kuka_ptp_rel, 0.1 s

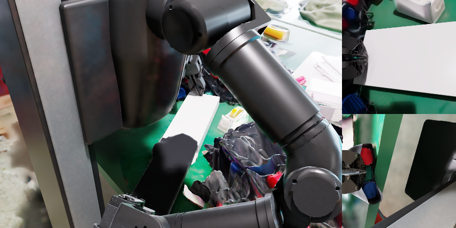R joints -6 -58 130 -114 160 29 73, -70 -124 34, 54 40 -74, -45 88 15, 0. L joints -39 52 -63 -105 -50 -6 -60, 455 153 53, 33 -18 -93, -43 85 -32, 0. Camera -402 -561 716, 57 59 -57, 72 -70 0

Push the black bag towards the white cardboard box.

R: PTP_REL {A1 0.25, A2 -0.04, A3 0.03, A4 0.35, A5 0.28, A6 0.37, A7 0.09}
